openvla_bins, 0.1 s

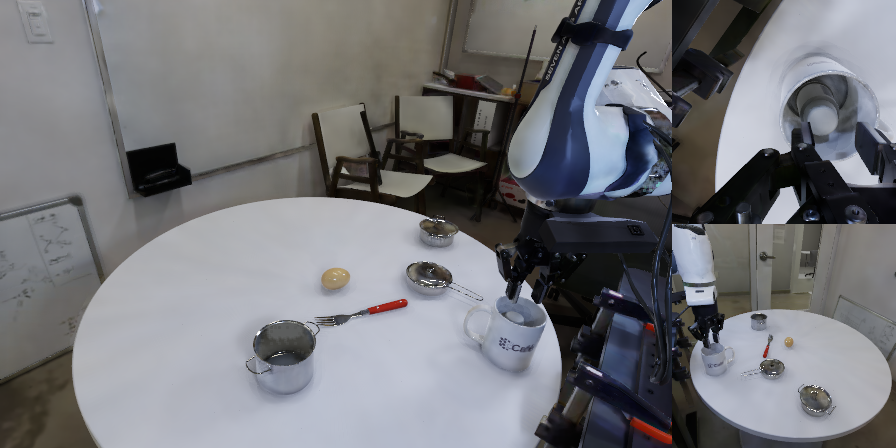R 304 114 633, -5 88 48, -100 -2 -5, 37. Camera 513, 5 -88 -47

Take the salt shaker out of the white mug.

127 133 131 128 128 128 106
